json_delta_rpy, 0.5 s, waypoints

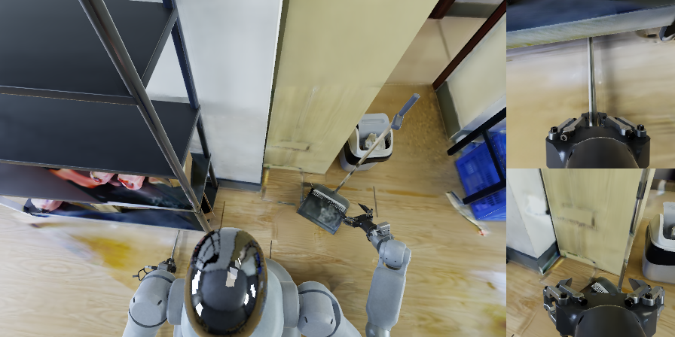R 419 -463 403, 76 30 -58, 37 -93 1, 97. L 182 391 20, 54 9 -84, -6 -99 -14, 13. Camera 6 -34 1565, 44 1 -90, 7 -100 2

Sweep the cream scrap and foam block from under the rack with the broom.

{"left": {"position": {"x": -8.3, "y": -26.3, "z": 2.4}, "rotation": {"roll": -0.1, "pitch": -0.4, "yaw": -10.5}, "grip": 0.00}}
